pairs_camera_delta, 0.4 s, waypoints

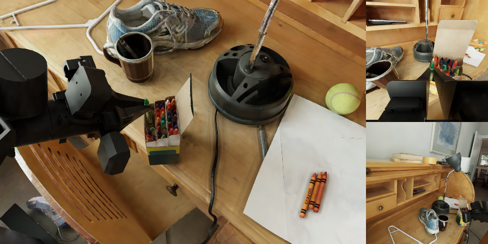R -67 -26 502, 84 -17 52, 41 81 -41, 5. Camera 550, 1 -46 -89

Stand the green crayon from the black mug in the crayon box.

position x=+0 y=+4 z=+6 rotation rx=+0.0 ry=-0.1 rz=+0.1 grip=-5
